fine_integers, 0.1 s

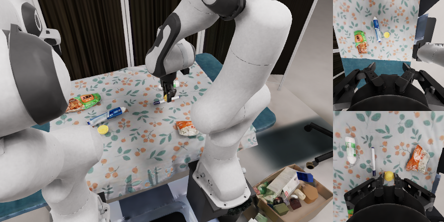R 368 -197 107, 1 0 -100, -100 -5 -1, 28. L 332 250 307, 0 -1 -100, -100 -2 0, 85. Camera -416 113 811, 68 -26 -69, -36 -93 0
36751,-19706,10701,-22694,21655,-65,2839,33202,25021,30692,22429,-21905,35,8496

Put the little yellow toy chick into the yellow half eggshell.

36269,-15740,11284,-22361,22102,-111,17,33200,25020,30690,22428,-21905,35,8497
